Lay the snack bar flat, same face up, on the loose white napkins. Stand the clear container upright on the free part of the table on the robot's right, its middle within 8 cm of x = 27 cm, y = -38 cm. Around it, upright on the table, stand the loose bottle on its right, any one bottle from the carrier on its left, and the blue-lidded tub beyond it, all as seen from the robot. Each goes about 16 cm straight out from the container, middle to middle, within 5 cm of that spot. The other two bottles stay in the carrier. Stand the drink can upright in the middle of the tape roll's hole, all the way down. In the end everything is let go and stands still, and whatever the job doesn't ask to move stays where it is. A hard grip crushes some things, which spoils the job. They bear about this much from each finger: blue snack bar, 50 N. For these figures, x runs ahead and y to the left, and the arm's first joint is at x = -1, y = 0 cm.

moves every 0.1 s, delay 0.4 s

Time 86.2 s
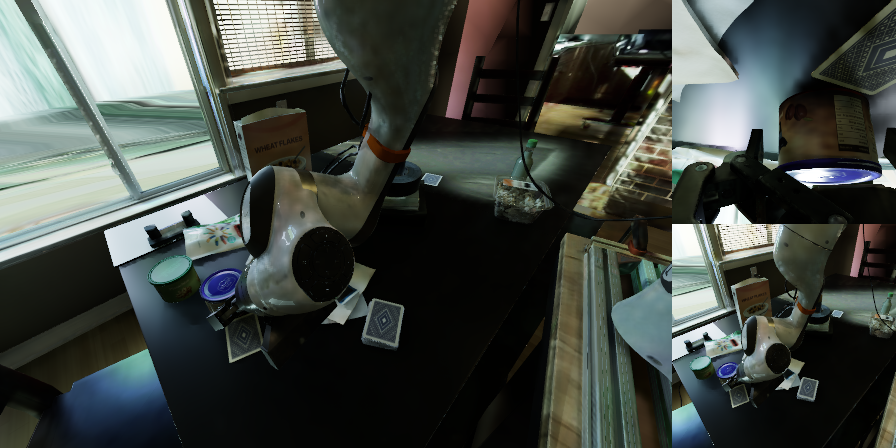C537 R447608334445571545438502422089e546470310

R486517503497499499500
R486516503497499499500
R487516503497499499500
R489515502497499499500
R492515500496499499500
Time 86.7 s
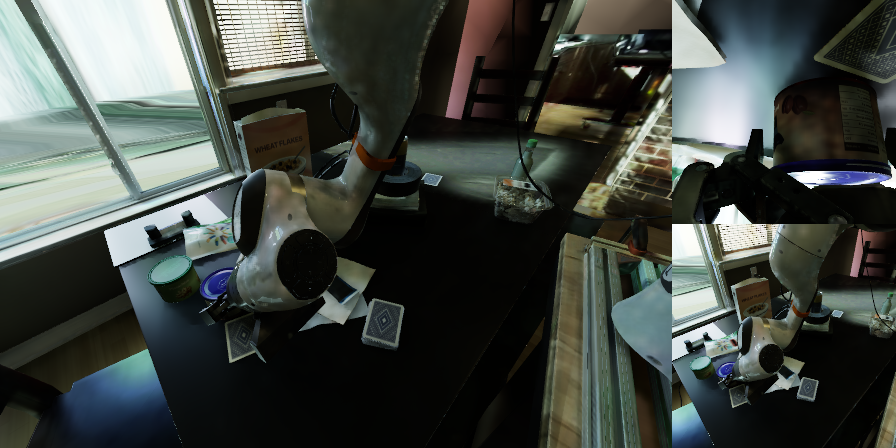C537 R442609337444569546438502422089e544474312

R493514498496499499500
R494514498496499499500
R495513497497499499500
R495513497497499499500
R495511497
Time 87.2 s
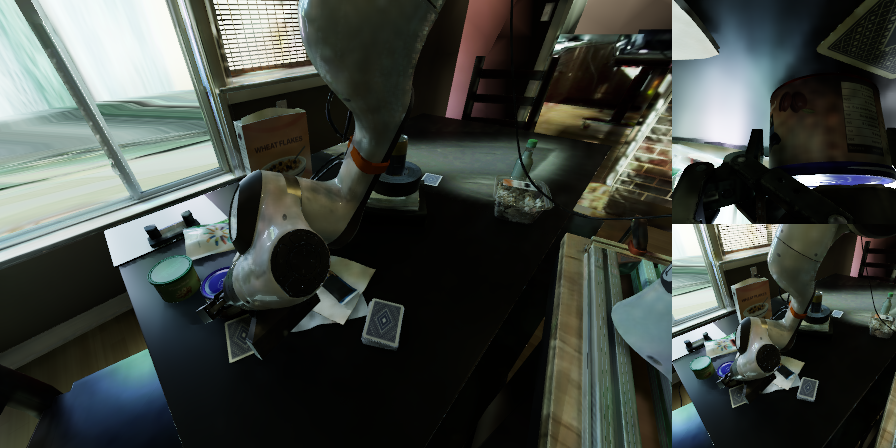C537 R440610339444569546438502421089e543476313

R496508498
R497505498
R499501499
hold
R501498500
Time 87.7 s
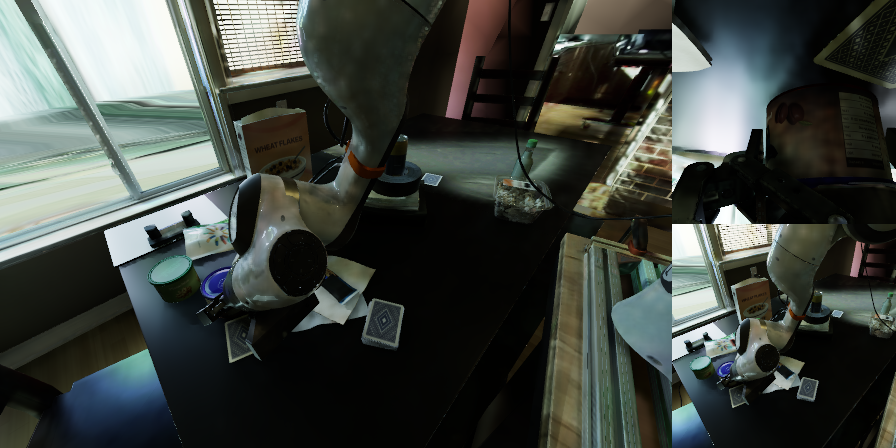C537 R439613338444570544439500421089e542478314

R501498500
R501498500
R501498500
R501498500
R501498500
R501498500
R501498500
R501498500
R501498500
R501498500
R501498500
R501498500
R501498500
R502498500
R502499499
R502500499
R502500499
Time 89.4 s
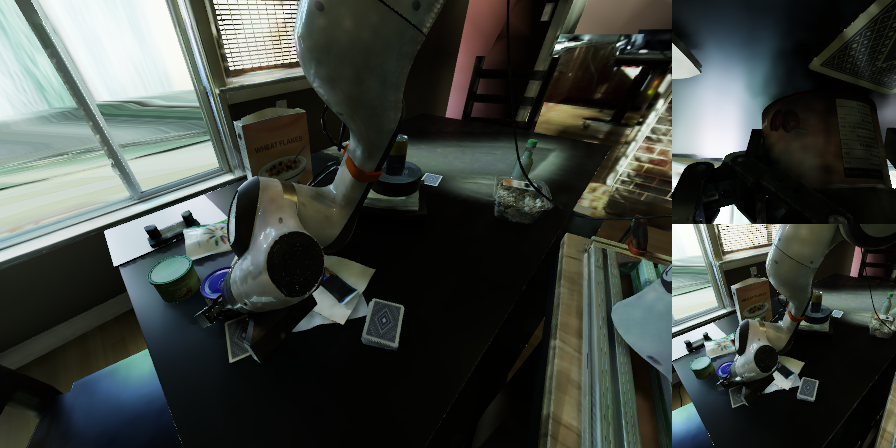C537 R438614338444571543439500421089e542480314

R502501500
R502501500
hold
hold
R500500501500501500471
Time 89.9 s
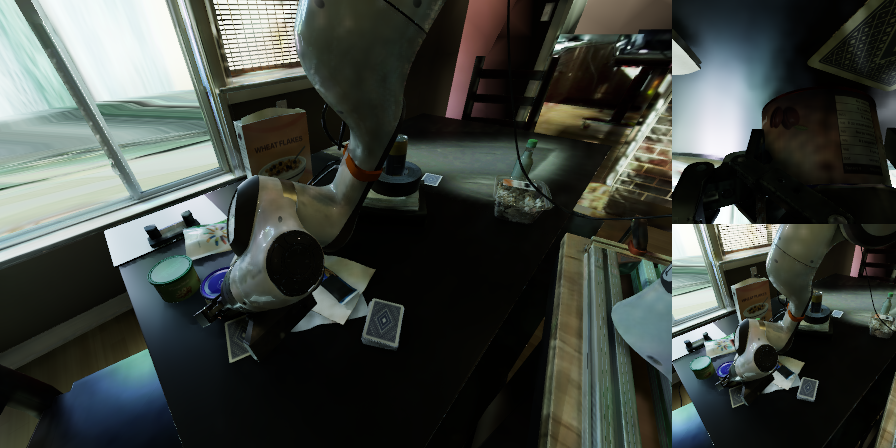C537 R438613338444571543439500421089e542479314

R500499501500501500471
R500499501500500500474
R499500501500500500477
R499499501500500500477
R499499501500500500477
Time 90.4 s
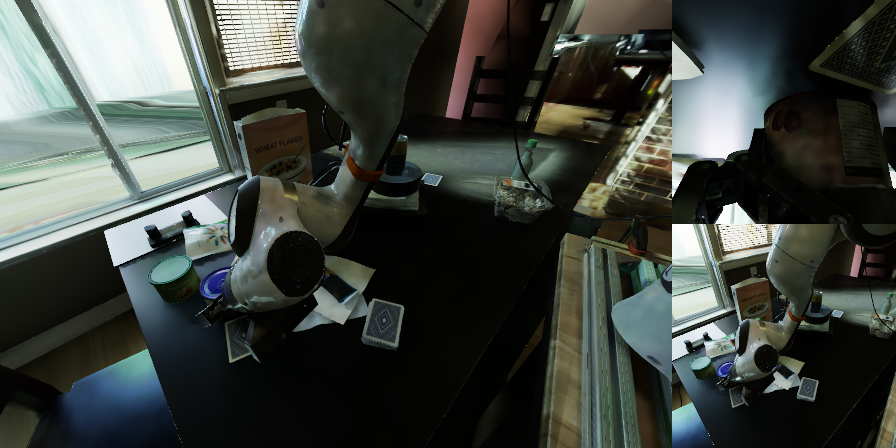C537 R439614338444571543439500421084e542479314

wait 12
R499490499
R500480500
R506468501501501500490
R514461503501502500490
R530464505501505500490
R543469506501507499490
R553477508501510499490
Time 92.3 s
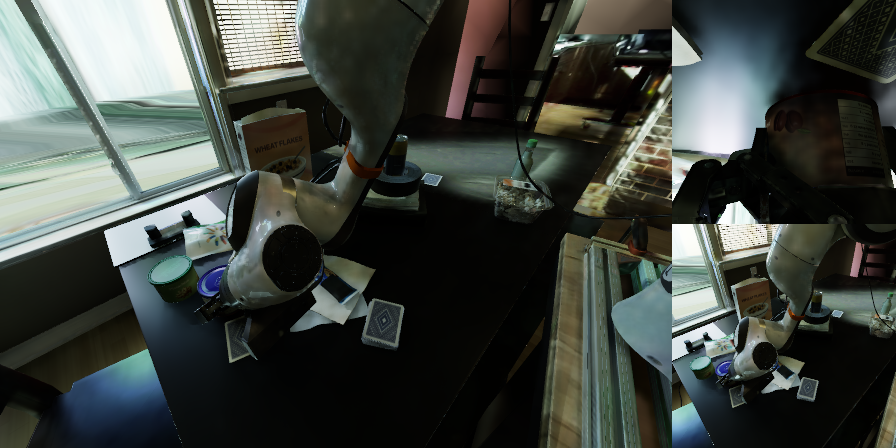C537 R438611338444571543439499421083e543477314

R557481510501511500490
R558482512501513501490
R557481513502513501490
R555479514502513502490
R554478514503513502490e530466500
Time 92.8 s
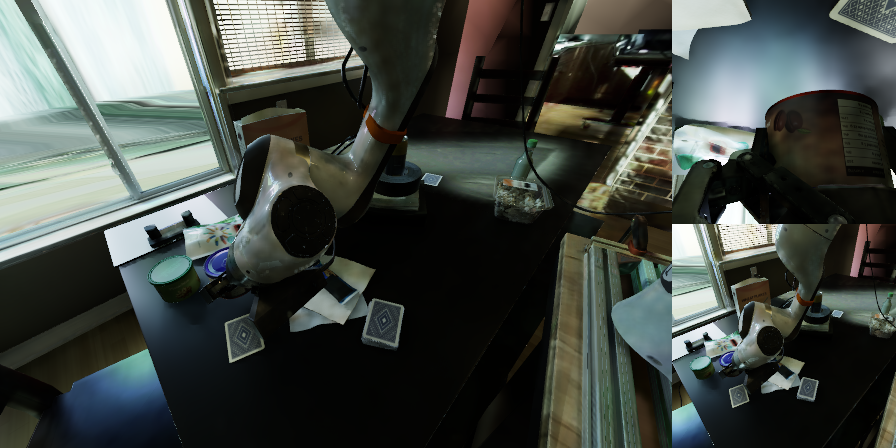C537 R447600340447572545435500424083e549466313

R553477515503513502490e531468502
R553478516502513502490
R553478517502512502490
R552477517502512503490
R551477517503512503490
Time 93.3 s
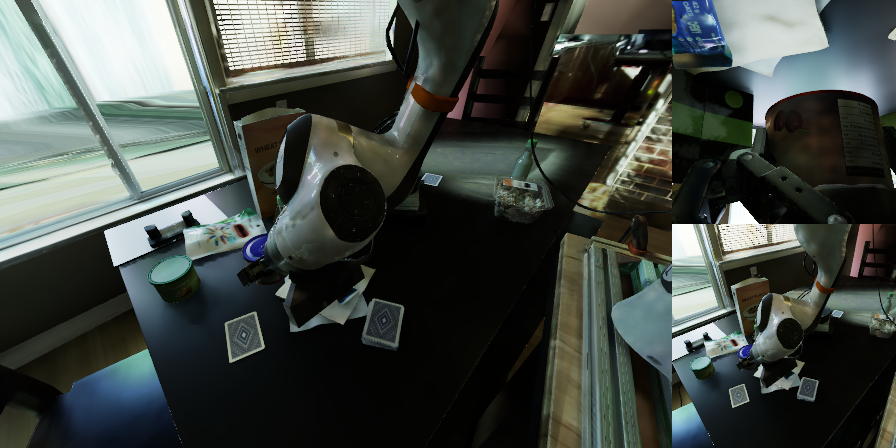C537 R465596345455573551425500433083e556456312

R550476518503513503490
R549477519503513503490
R549477520503513503490
R549480522503513503490
R549482524503513502490
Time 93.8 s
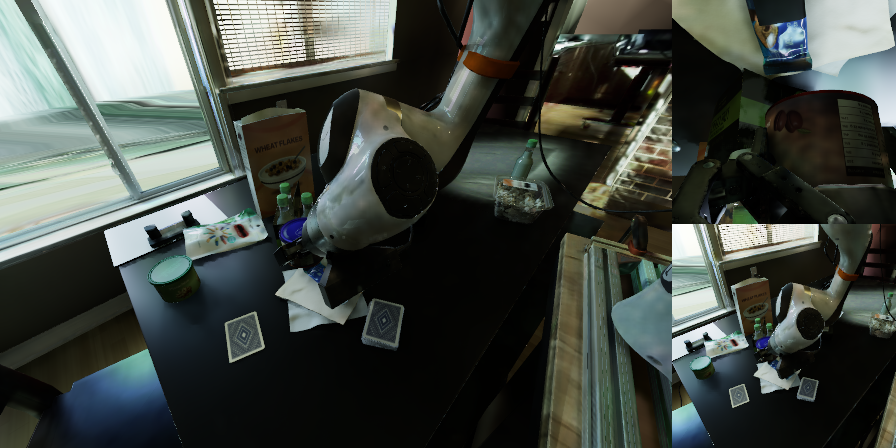C537 R483591351462573557417501444083e566447313

R549484525503513502490
R548486526504513502490
R548486526504512503490
R547487526504512503490e527488503
R546487527504512503490
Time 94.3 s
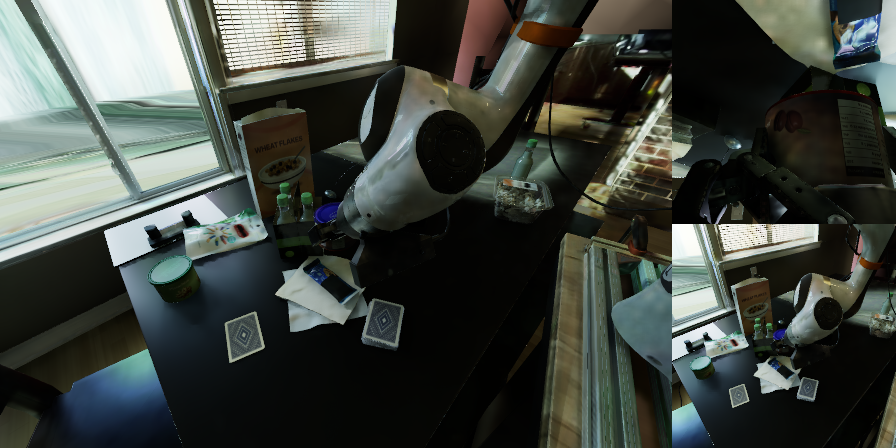C537 R500587357471573561410501456083e575441312

R545486529504512502490
R543486529504512503490
R541485529504511503490
R541486530504511503490
R541486531505511502490
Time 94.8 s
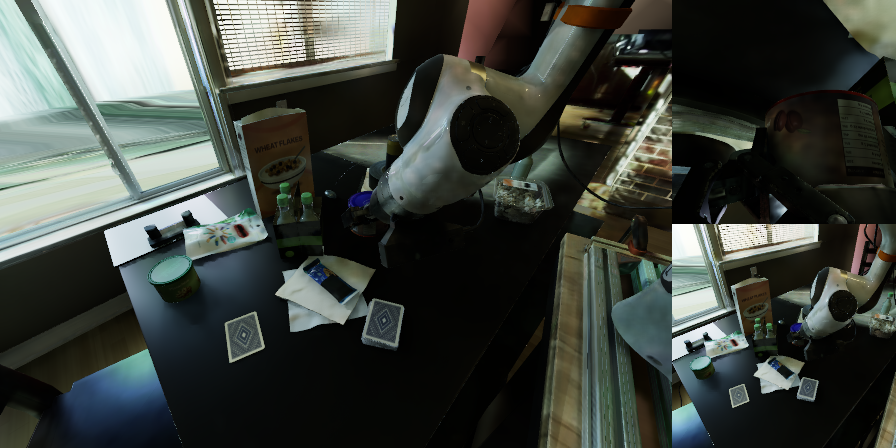C537 R517586366480574565405501470083e582437313

R541486533505511502490
R540487533505511502490
R540487534505511502490
R539487535505510502490
R538487536504510502490
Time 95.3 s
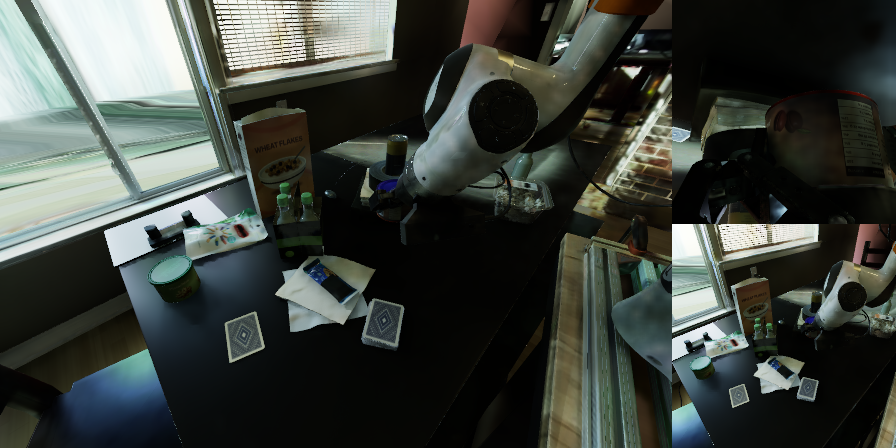C537 R533584376490574567401502484083e588435315

R538487537504510502490
R537488537504509502490
R536489537503509502490
R535490537503509502490
R534490538503509502490
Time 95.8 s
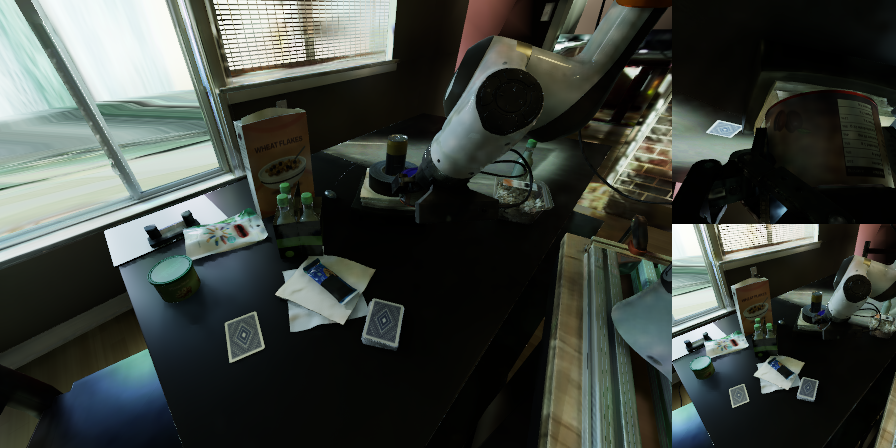C537 R549582387501573568400502499083e593433316

R531491540503508501490
R530493542502508501490
R530497543502507501490
R530502545502507500490
R530509545502507499490
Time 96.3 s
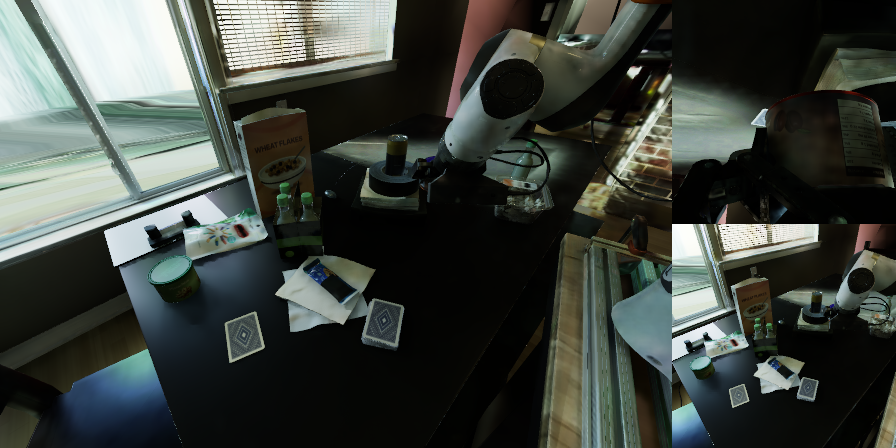C537 R564580398511572569401501514083e597433319

R529514546501507499490
R527519546501507499490e490519538
R526522547501507499490e490521542
R525526547501507500490
R523528546501507500490
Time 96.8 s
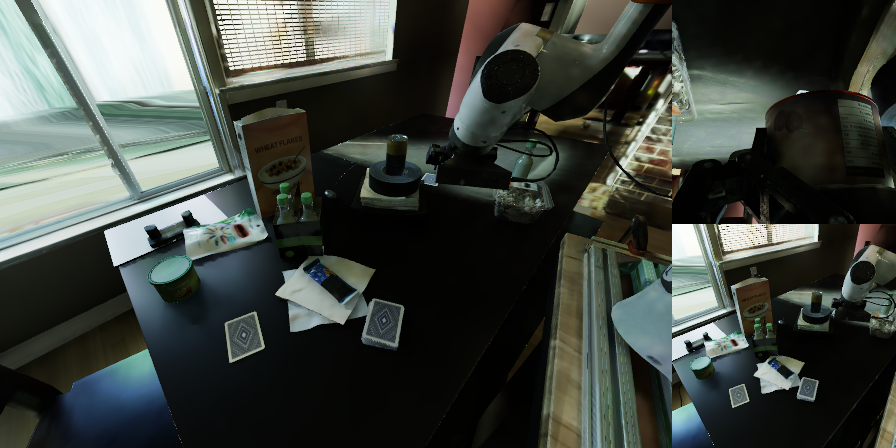C537 R577579411519571567404500527083e599434323

R520530546501507500490
R518531546502507501490
R518532546502507501490
R519533546501508501490e499534545
R518539542501507501490e501537546
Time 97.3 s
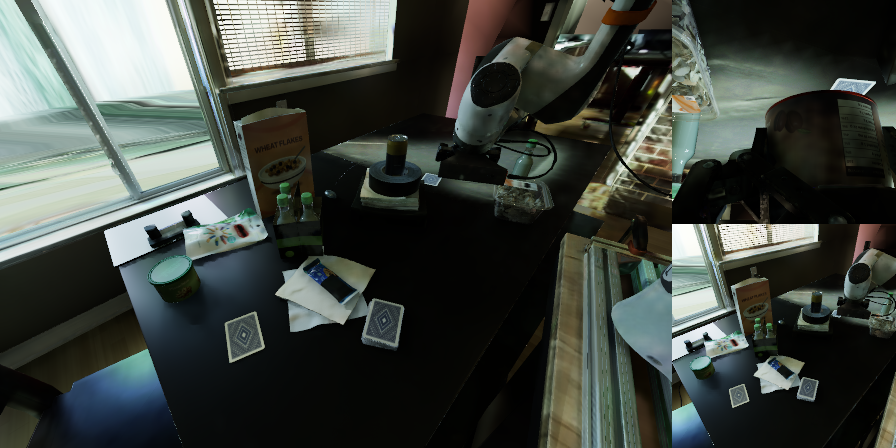C537 R589584424528571564408501539083e597439334

R515543538501507501490
R509537528501505501490
R502538520501503501490
R496537514
R494535511e506526526
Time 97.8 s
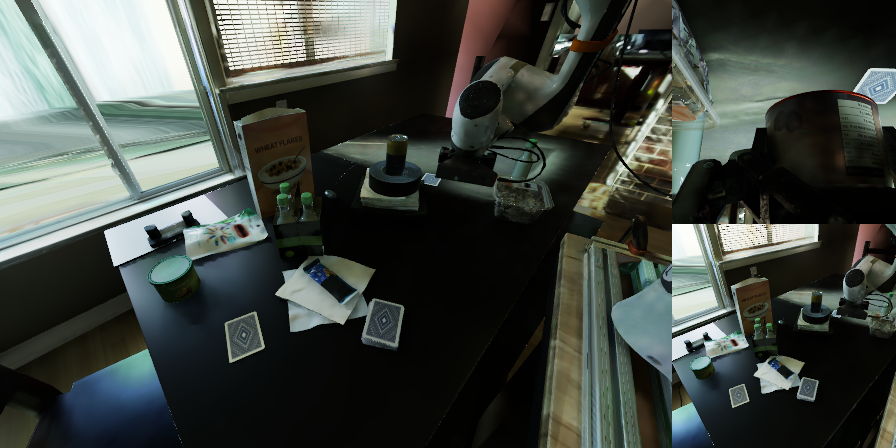C537 R598593437534571562412501547083e596448346

R495530510e511523523
R498526510
R500521511503500500490
R500517511504500500490
R497515511504499499490e513515515
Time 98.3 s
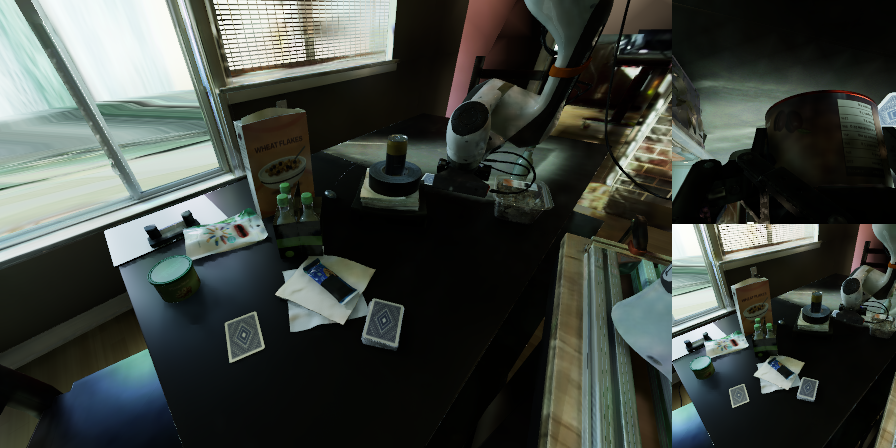C537 R599604441536572559414502550083e595456355

R496515510505499499490e515515515
R497515509504499500490
R499516509503499500490
R499512509503499500490
R497509510504499500490e511511510
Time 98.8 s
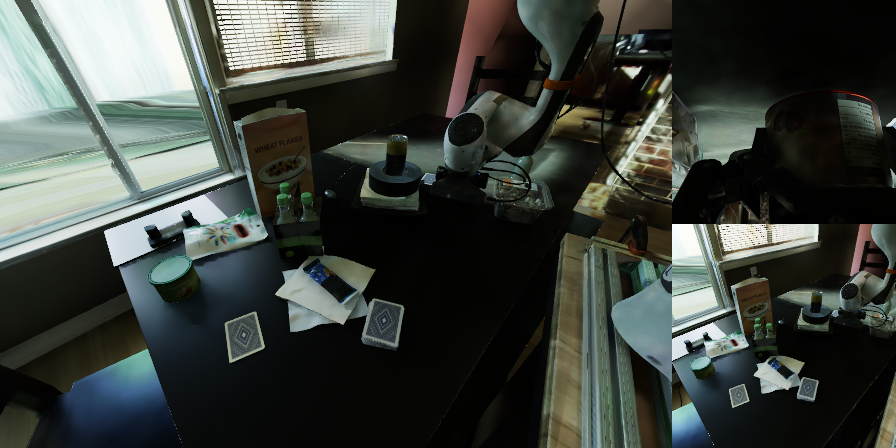C537 R600610441536573558414502551083e598460359

R496506509504499499490e510509508
R496505509504499500490
R498505508503499499490
R498504508503498499490
R498504507503499499490
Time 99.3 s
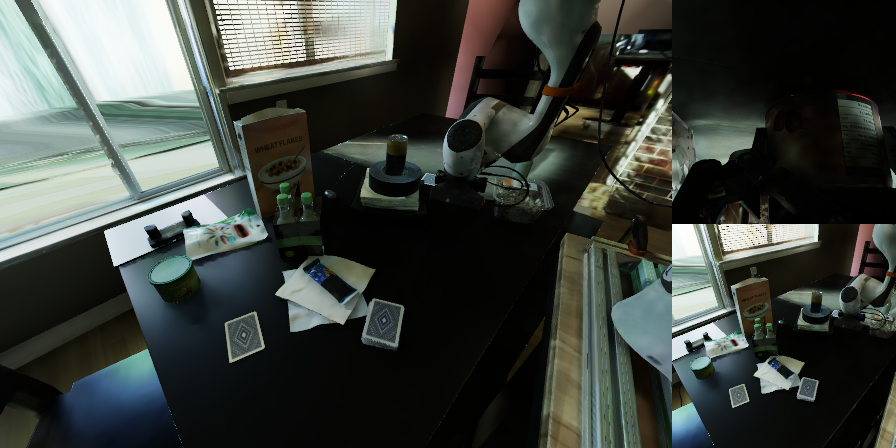C537 R600613441536573558414501551083e602463362

R498504504
R498503502
R499502500
R499502499
R500502499
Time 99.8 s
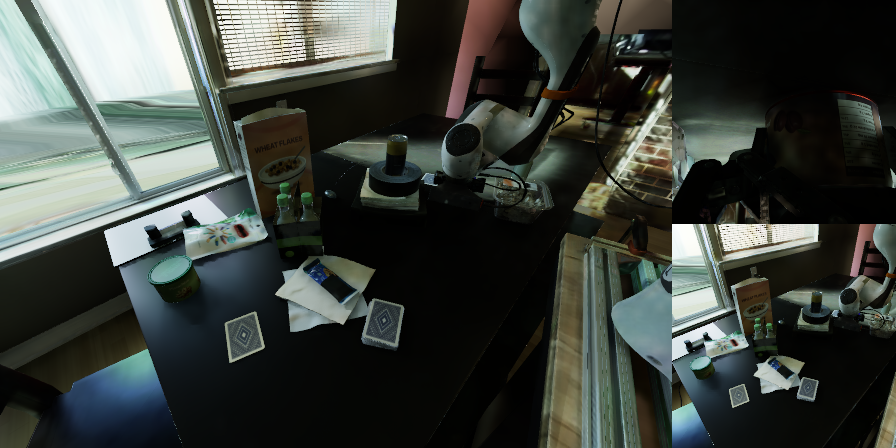C537 R599614443536571560414501550083e604464363

R500502499
R500502499
R500502499
R500502499
R500502499
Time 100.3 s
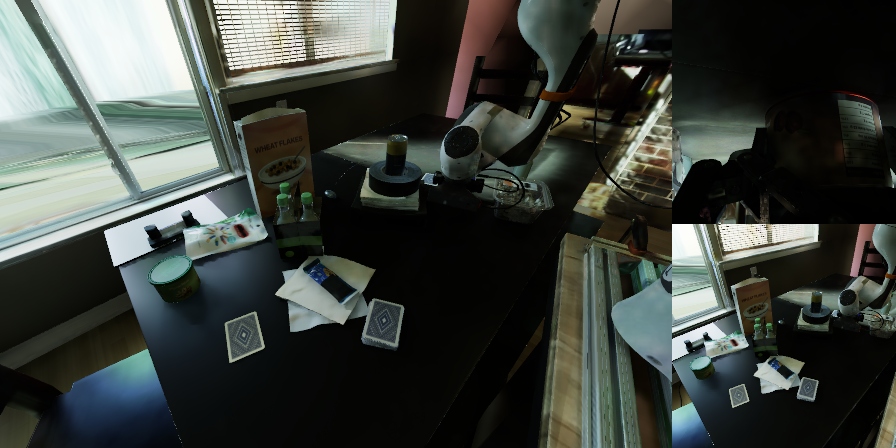C537 R599614444536570561414500551083e604464363

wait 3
R500501499499500500514
R500501499499500500505
R500501499499500500505
hold
R500498501
R500496501
R500495501
R500496499
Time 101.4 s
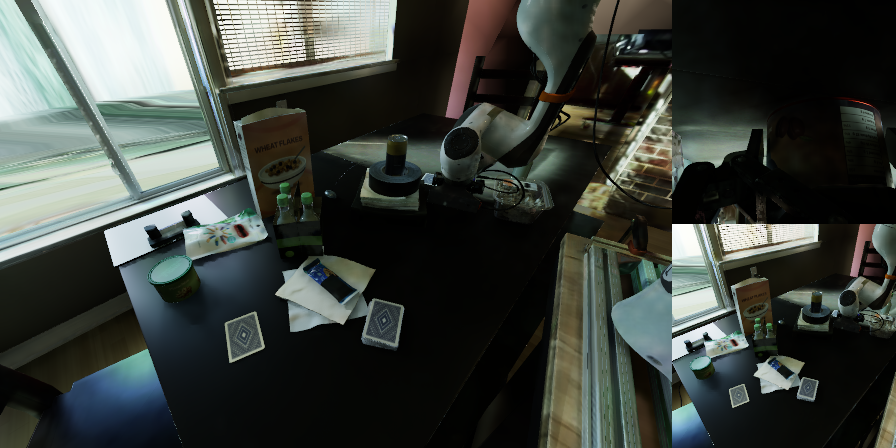C537 R599615443536571561414501551088e604465364

R500496499
R500497498
R500497498
R500497498
R499494495
R497491491
R494487485
R491483479e507481488
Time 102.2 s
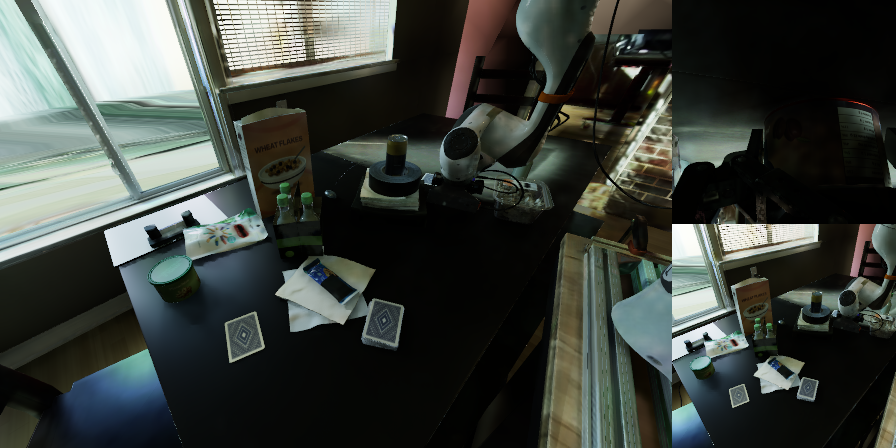C537 R599615444536571561414500551088e604465364

R487472473500499499500e508472480
R487461470
R490443471499497497500
R492429473499494495500
R486424470497489494500
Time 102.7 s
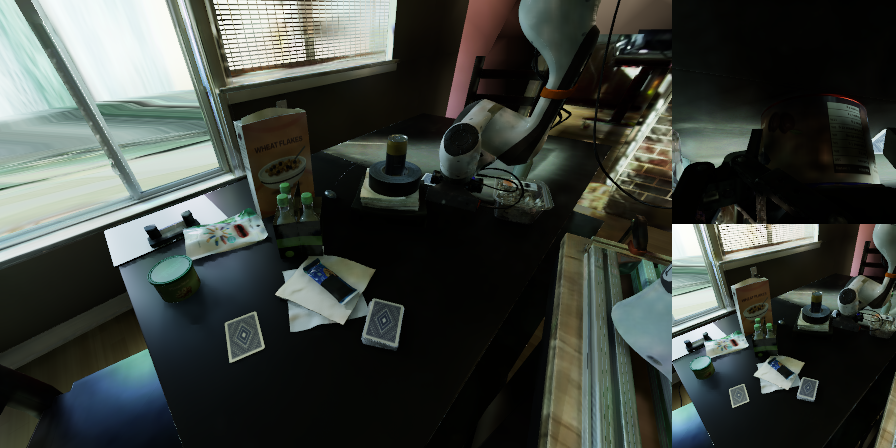C537 R596613441534572561413499550088e604462361

R479427464494484494500
R475440460493481493500
R473452459492479493500
R472466459492479493500
R470476461492479492500
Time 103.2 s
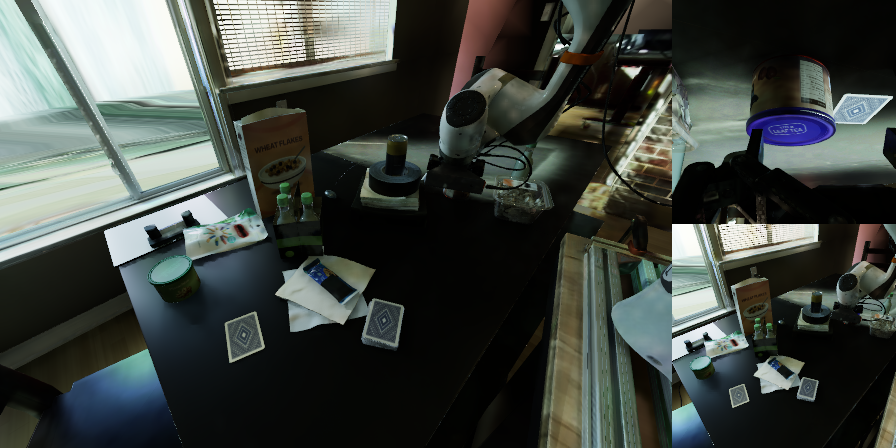C537 R588594434530573561409502542088e605449349

R468484464492479492500
R465488465492478492500
R464490467492478493500
R464491468492478493500
R464491470492478493500
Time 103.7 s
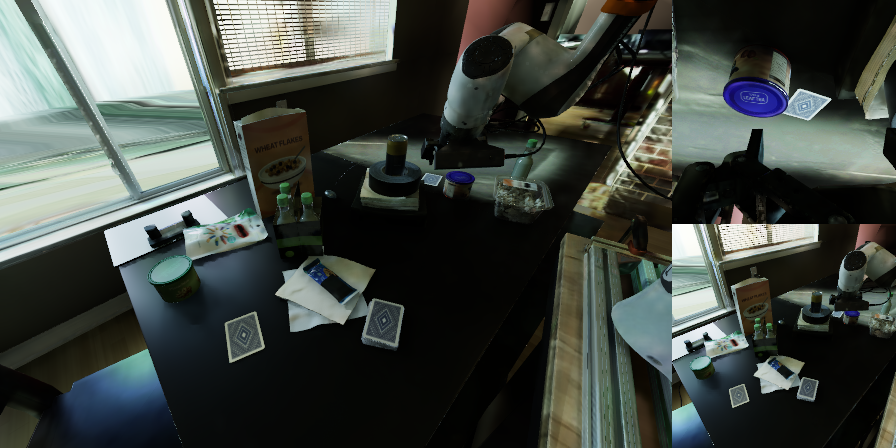C537 R575579421518578560402512515088e606437332

R463491471492478493500
R462492472492477493500
R462492473492477493500
R462493473492477492500
R462493474493477492500
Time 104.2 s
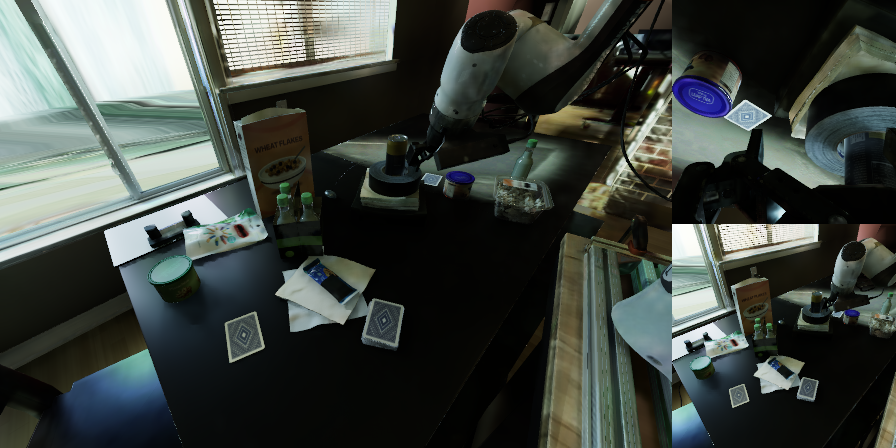C537 R560576409507584554403519484088e605434326

R461493474492477492500
R461494474492477493500
R460494476492477493500
R460495477492477493500
R459495479492477493500
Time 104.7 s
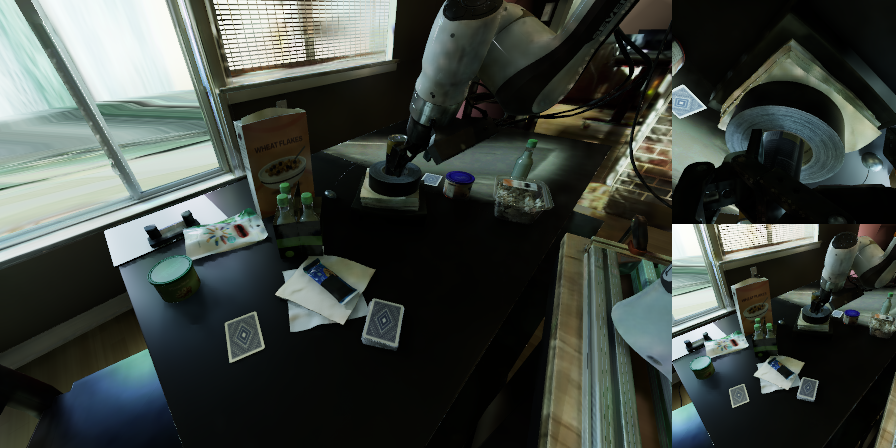C537 R544573400498589545414522453088e603433323

R457495481492477492500
R457497483491478491500
R457499484491478491500
R455502485489478491500
R454504486489478491500
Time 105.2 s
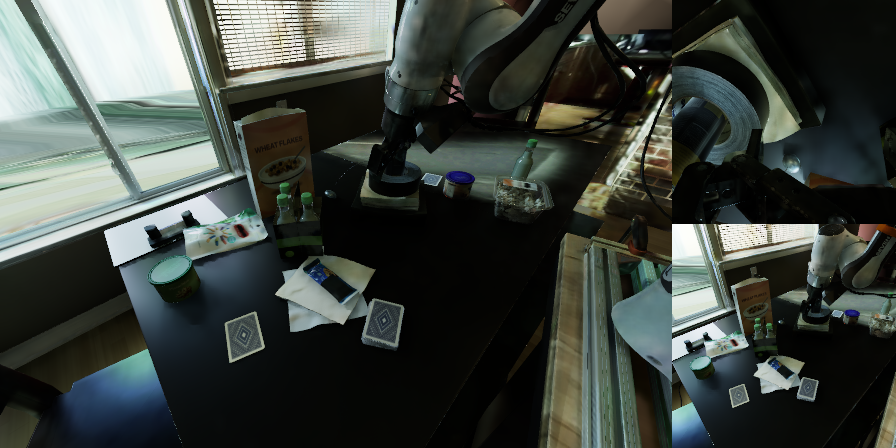C537 R527570391491594534434520428088e601433321

R453504487488478491500
R452504487487478492500
R450504488487478492500e480523538
R452504489487479492500e479525538
R463506491489485493500
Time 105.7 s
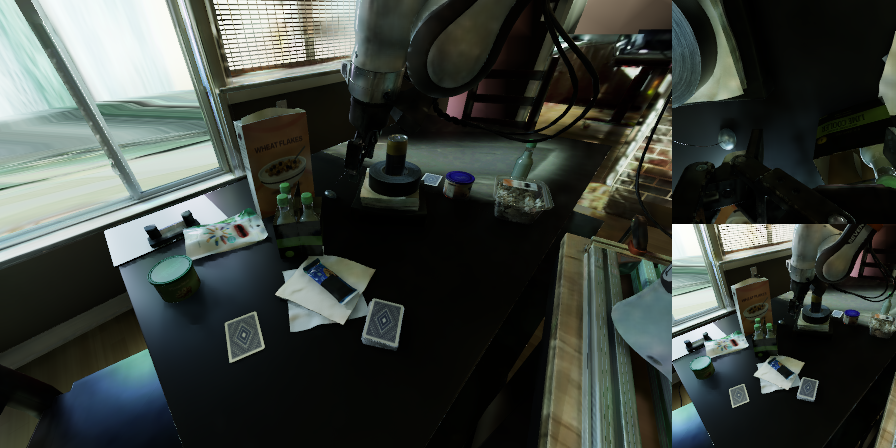C537 R511567385491597524460519410088e597435323

R467506491490487494500
R472507491491489494500
R475506491491490494500
R478505491492492494500
R481505491493493495500
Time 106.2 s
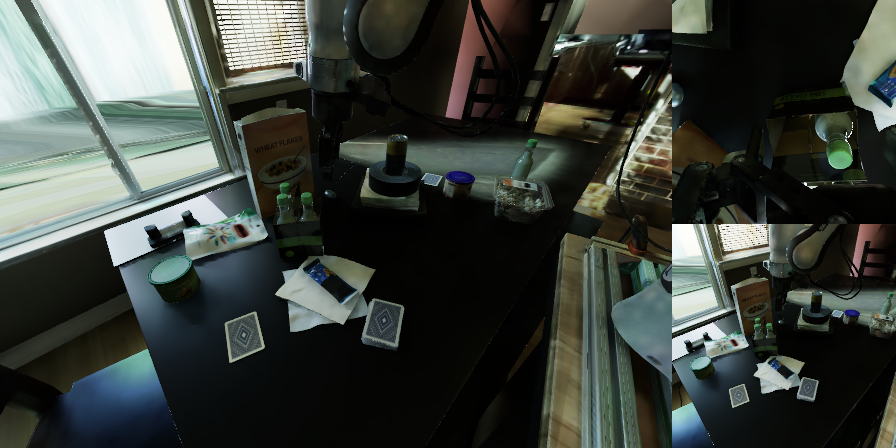C537 R495565382493599512486511402088e593440332

R485506492493495495500
R487506492494495495500
R489506493494496495500
R489505493494496496500
R489505493494496496500
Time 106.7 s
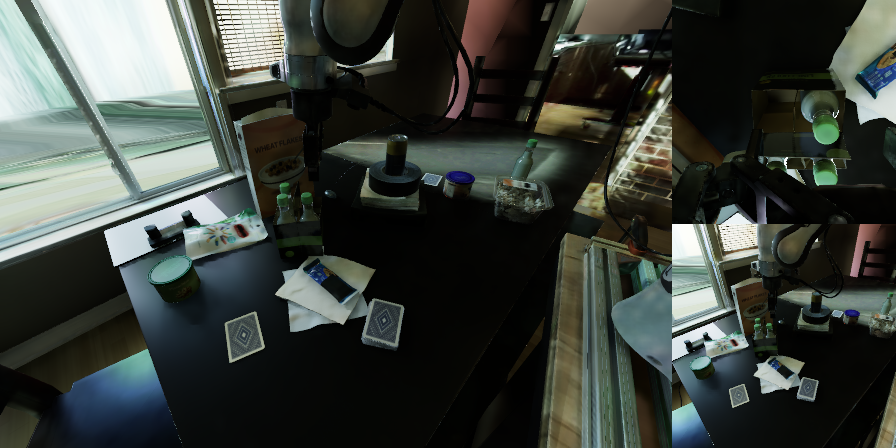C537 R487564381495600507499507400088e589444338

R492505493495497496500
R494506493495499496500
R497506493496500496500
R499506493496500496500
R500505494496500496500
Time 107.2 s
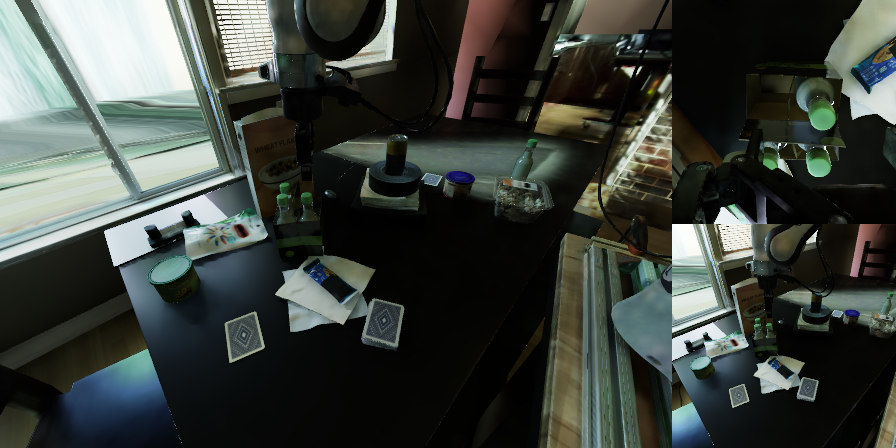C537 R483564380496600504505504400088e587447341

R501505494497501496500
R499505495497501497500
R499504496
R499502498
R500501500
